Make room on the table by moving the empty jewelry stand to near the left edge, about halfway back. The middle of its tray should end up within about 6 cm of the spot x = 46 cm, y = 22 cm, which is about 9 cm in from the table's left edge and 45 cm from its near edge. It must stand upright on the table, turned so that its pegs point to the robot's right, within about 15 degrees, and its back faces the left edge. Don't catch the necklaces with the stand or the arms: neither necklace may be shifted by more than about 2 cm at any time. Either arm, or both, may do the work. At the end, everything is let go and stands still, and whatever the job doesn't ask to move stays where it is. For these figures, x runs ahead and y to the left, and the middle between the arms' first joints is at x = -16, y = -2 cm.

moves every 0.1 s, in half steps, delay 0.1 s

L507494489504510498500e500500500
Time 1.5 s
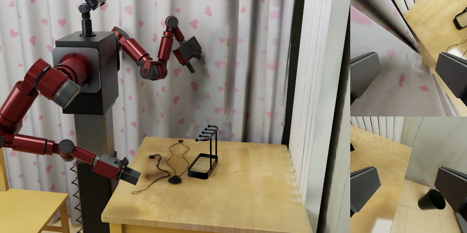C519 R466674575591539488500472404078e334639592 L532619780552585496438534430077e478619760

L522478457513536491500e502498500
L536462420526564481500e504494500
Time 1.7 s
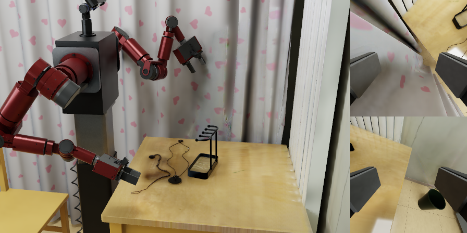C519 R466674575591539488500472404078e334639592 L533618777553584494433538436077e478619760

L538452385536586476500e504494498
L525454362541596473500e506490497
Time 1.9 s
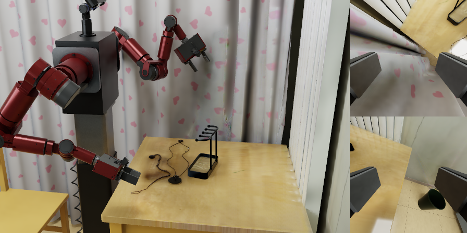C519 R466674575591539488500472404078e334639592 L537613767558581488422550462077e479618760

L506460354541596473500e506492495
L490474366538588478500e504492496
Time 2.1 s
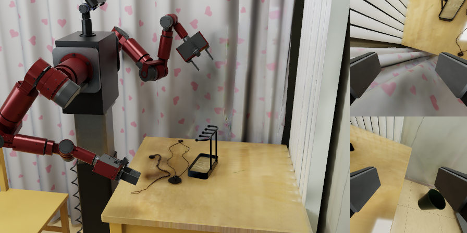C519 R466674575591539488500472404078e334639592 L540608751560577478421561501077e480617760

L482486393530570483500e504494498
L485494435517542490500e502496498
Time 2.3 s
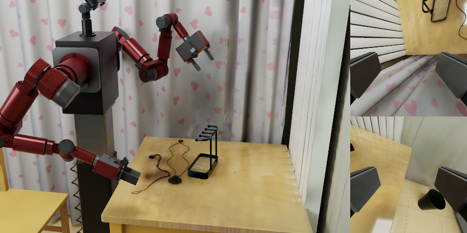C519 R466674575591539488500472404078e334639592 L538606737557576470432565533077e480617759

L493498477506514495500e500500500
L500500496
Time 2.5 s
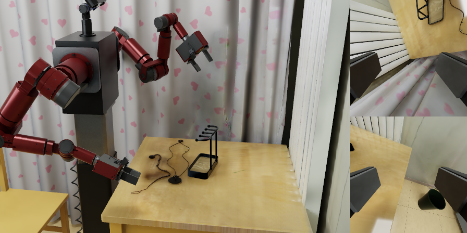C519 R466674575591539488500472404078e334639592 L537605732556576467438565544077e480616759

hold
hold
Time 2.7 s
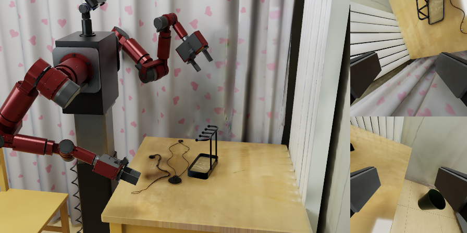C519 R466674575591539488500472404078e334639592 L537605732556576467439565545077e480616759

hold
L501500492502504500500e500498500
L507502469508516497500e502496500
L511508438517532492500e504494502
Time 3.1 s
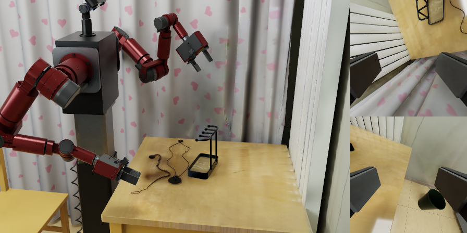C519 R466674575591539488500472404078e334639592 L537605730556576466441565548077e480616759

L515518414523544489500e506492503
L513532396525552489500e506490503
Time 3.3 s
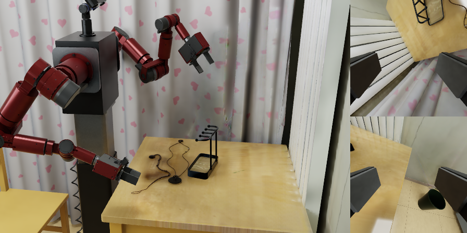C519 R466674575591539488500472404078e334639592 L539606722553576464451563560077e481615759

L504550387527558491500e508488503
L497568382527562493500e509486505
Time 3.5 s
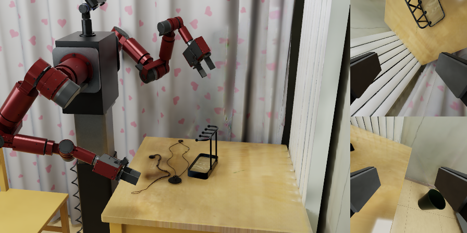C519 R466674575591539488500472404078e334639592 L540610709548578460468558575077e482614760

L490584388524562495500e509486505
L485598401520558498500e509486505
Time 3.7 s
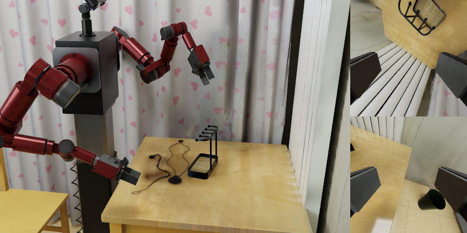C519 R466674575591539488500472404078e334639592 L539618696540581457489551585077e482613760

L485604419516552500500e508484503
L487606439514544502500e506484501
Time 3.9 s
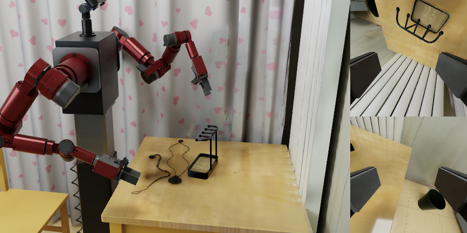C519 R466674575591539488500472404078e334639592 L537629685531583454509546589077e483611761

L493598458510534503500e506484501
L497586474506526503500e506486501
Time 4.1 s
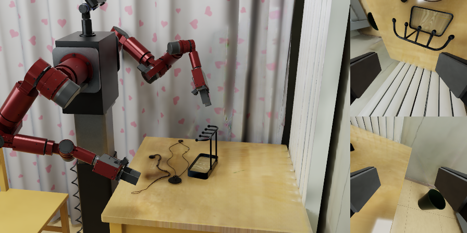C519 R466674575591539488500472404078e334639592 L536640679523585453523542588078e484610761

L503572488504520504500e504490502
L506552495504512502500e502492502
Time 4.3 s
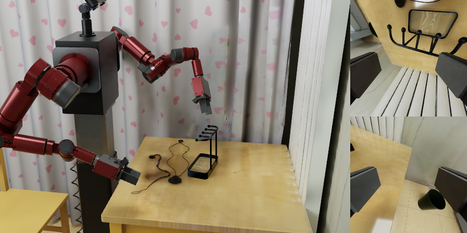C519 R466674575591539488500472404078e334639592 L536649676517587453530541586078e485608761

L504530498e502496502
L500510502e502500504
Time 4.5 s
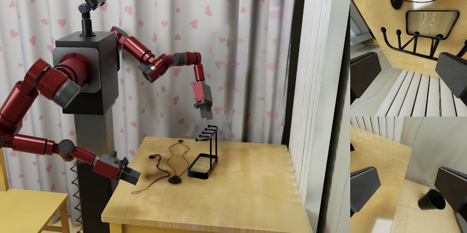C519 R466674575591539488500472404078e334639592 L536654676515587453533540586078e485608761

hold
hold
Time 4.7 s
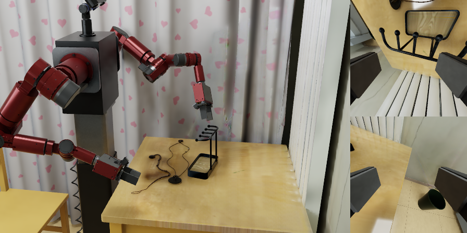C519 R466674575591539488500472404078e334639592 L536654676516587454533540586078e485607761

hold
hold
L500512498500502500460
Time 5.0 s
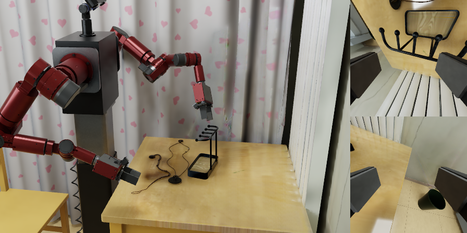C519 R466674575591539488500472404078e334639592 L536654676516587454533540586078e485607761

L502524498500502500460
L500528498500502500471
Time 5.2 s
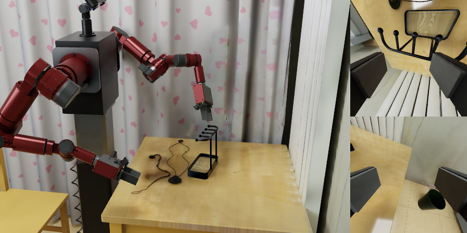C519 R466674575591539488500472404078e334639592 L537656676515587454534540585051e485608761

L500528498500504500490
L500518498500502500495
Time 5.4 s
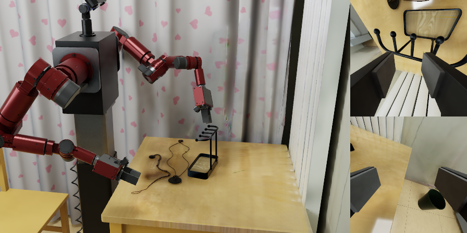C519 R466674575591539488500472404078e334639592 L537659676515587453535540585035e484609761

L500518498
L502524498
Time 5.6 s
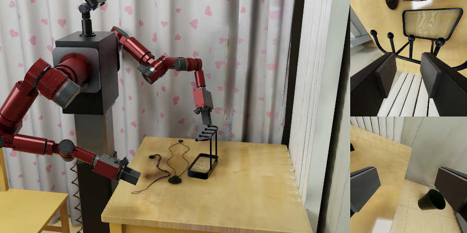C519 R466674575591539488500472404078e334639592 L537661676515587453535540585033e484610761

L501526494
L501526490
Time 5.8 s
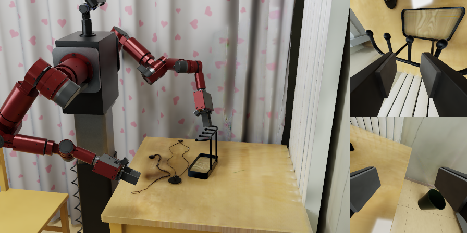C519 R466674575591539488500472404078e334639592 L537664675515587453535540585032e484610760

L501526488
L501518492
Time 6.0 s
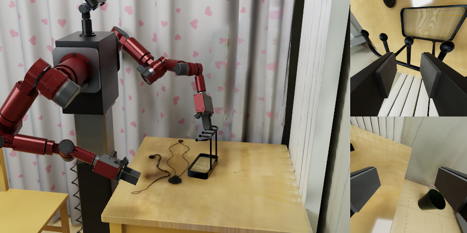C519 R466674575591539488500472404078e334639592 L537666674515587453535540585032e483610759

L501516490
L503522488
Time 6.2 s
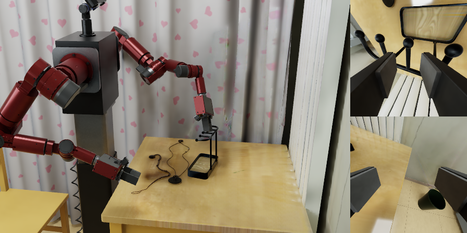C519 R466674575591539488500472404078e334639592 L538669673515587453535540585032e482610757

L502520486
L501516488
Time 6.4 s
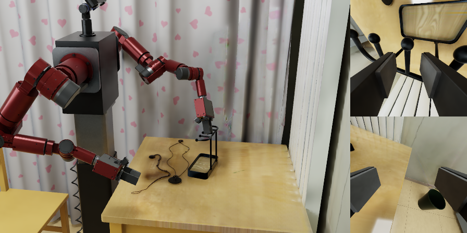C519 R466674575591539488500472404078e334639592 L538671672515587453535540585032e481609755

L501512490
L500506496500502500474
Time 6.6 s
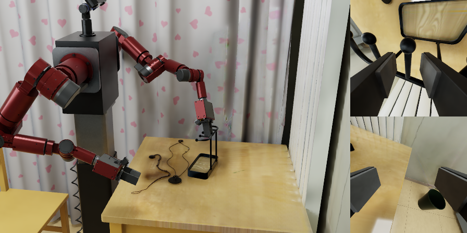C519 R466674575591539488500472404078e334639592 L538673671515587453535540585032e481607753

L500500498500502500474
L500500498500500500490
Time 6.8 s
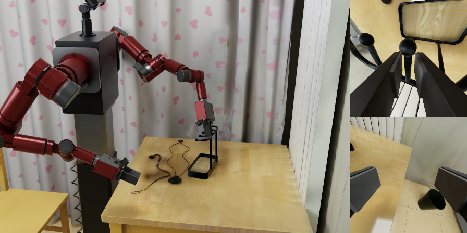C519 R466674575591539488500472404078e334639592 L538673671514587453535540585011e480606752

hold
hold
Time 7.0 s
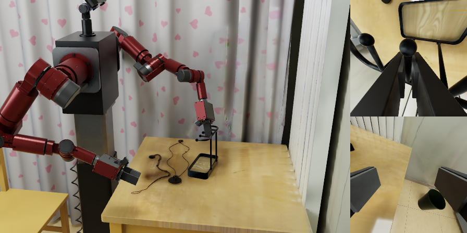C519 R466674575591539488500472404078e334639592 L538673671514587453535540585006e480605751

hold
L500488500
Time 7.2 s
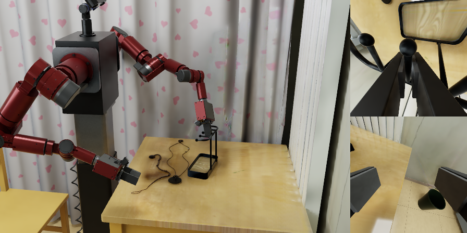C519 R466674575591539488500472404078e334639592 L538673671514587453535540585006e480605751

L500480500
L509482507500488500494
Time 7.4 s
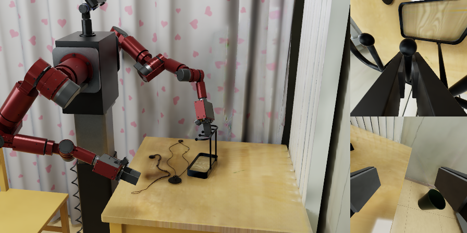C519 R466674575591539488500472404078e334639592 L538672670514587453535540585006e480606752

L513484513500476500494
L514488517500472498494
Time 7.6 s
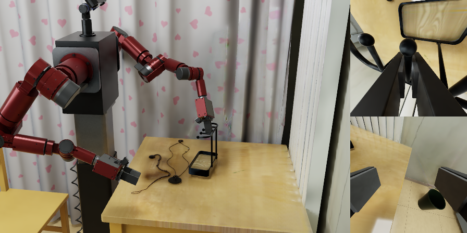C519 R466674575591539488500472404078e334639592 L539670671517587454529540587006e481607754

L516488518500468498494
L509496513500480500494
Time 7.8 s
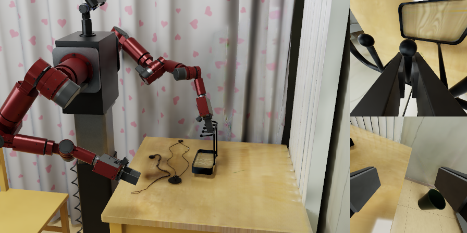C519 R466674575591539488500472404078e334639592 L541668673523587457519540590006e482610756

L509492511500480500494
L512486517500470500494
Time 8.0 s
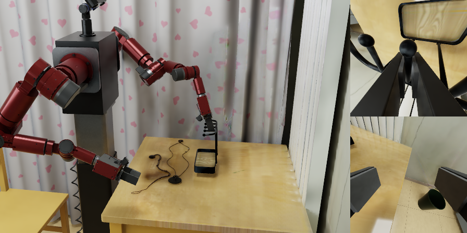C519 R466674575591539488500472404078e334639592 L542667675526587459512540591006e482612757

L507490511500480500495
L509490511500480500494e491514493
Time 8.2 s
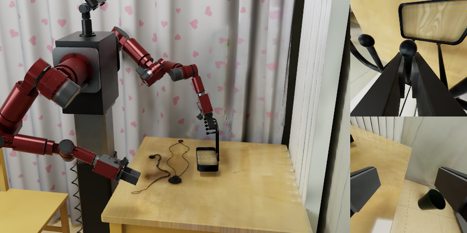C519 R466674575591539488500472404078e334639592 L543666676530587462502540592006e482613758

L514486517500472500494e489516489
L505490508498480500495
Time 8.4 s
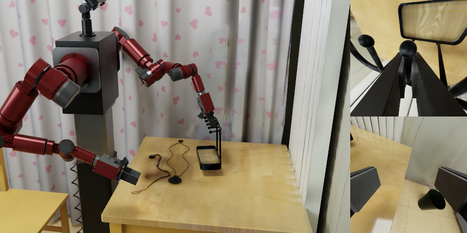C519 R466674575591539488500472404078e334639592 L545665678534587465494539592006e481614757

L505488511498480500494
L510486519500470500494
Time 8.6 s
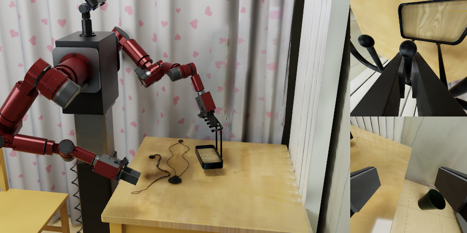C519 R466674575591539488500472404078e334639592 L545664679537587467486540591006e480615757

L509488513500478500494
L507488511500480500494
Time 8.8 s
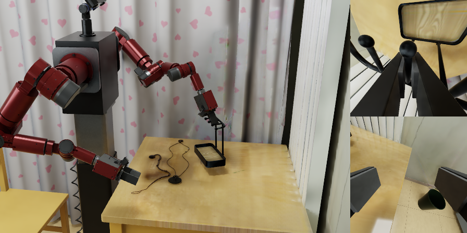C519 R466674575591539488500472404078e334639592 L546663682540587472477539589006e480615756

L510484517500472500494
L507488511500480498494
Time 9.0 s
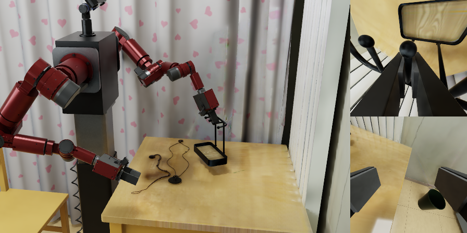C519 R466674575591539488500472404078e334639592 L547661684542587475469539586006e480614755

L502494502500492498494
hold
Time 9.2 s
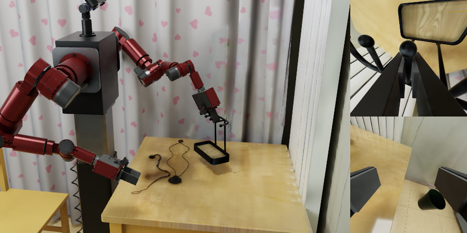C519 R466674575591539488500472404078e334639592 L548660684544587478464540584006e480613755

hold
hold
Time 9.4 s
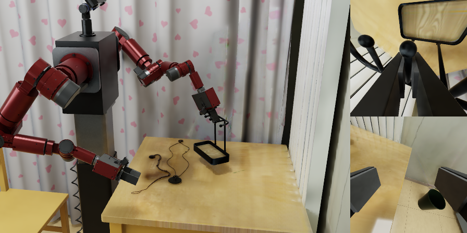C519 R466674575591539488500472404078e334639592 L548660684544587478464540584006e480613755

hold
L505502510500496502494e502500502
L518508532500482504494e505498506
L533516561500466504494e507498513
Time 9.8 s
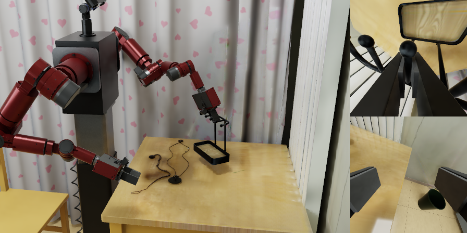C519 R466674575591539488500472404078e334639592 L549661686544588480460539583006e480613755

L546522590502454504494e510500519
L552524613502444504494e512498521
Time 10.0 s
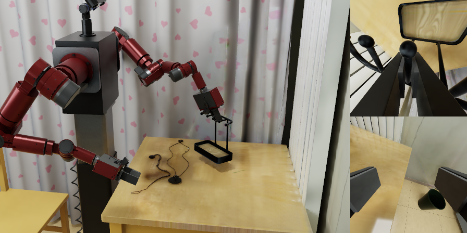C519 R466674575591539488500472404078e334639592 L553663694545588487447538576006e481613756

L550522623502436502494e513498523
L546522632502434500494e513496525
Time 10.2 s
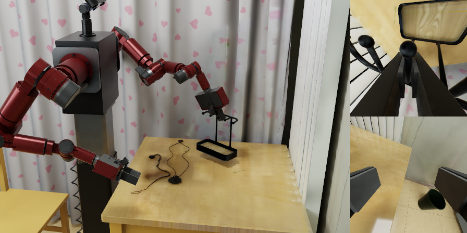C519 R466674575591539488500472404078e334639592 L558665706546589498431537562006e482613758

L538518629502436498494e513496525
L531512621502440496494e511496523
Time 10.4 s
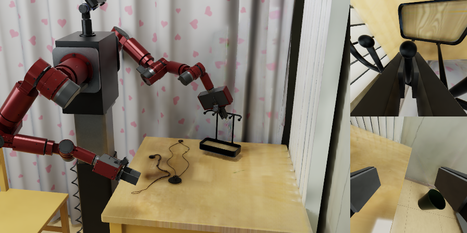C519 R466674575591539488500472404078e334639592 L563668720545589510418537543006e483612761

L523508604502450496494e508496519
L515506579502462496494e507496513
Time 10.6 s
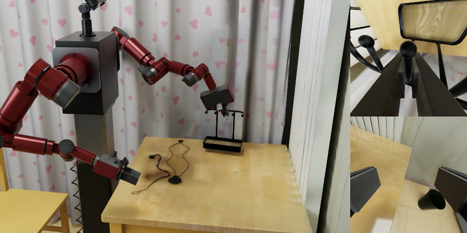C519 R466674575591539488500472404078e334639592 L566669733543588520411538524006e484612763

L507502548502478498494e505498510
L504500518500492500494e502500504
